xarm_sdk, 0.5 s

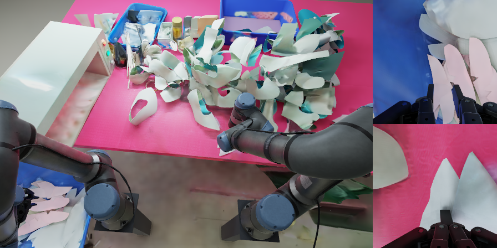R 397 -210 14, 0 0 -100, -99 17 0, 0. L 28 711 -37, 34 -6 -94, -93 14 -34, 26. Camera -140 3 1012, 51 2 -86, 6 -100 1
right.set_servo_cartesian([397.3, -210.2, 14.4, 180.0, -0.3, -99.7])
right.set_gripper_position(0)
left.set_servo_cartesian([27.5, 711.2, -36.6, -160.0, -0.3, -98.8])
left.set_gripper_position(252)

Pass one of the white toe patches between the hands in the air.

right.set_servo_cartesian([377.5, -204.5, 14.4, 179.6, -0.4, -92.5])
right.set_gripper_position(4)
left.set_servo_cartesian([27.7, 711.1, -36.7, -160.0, -0.3, -98.8])
left.set_gripper_position(251)
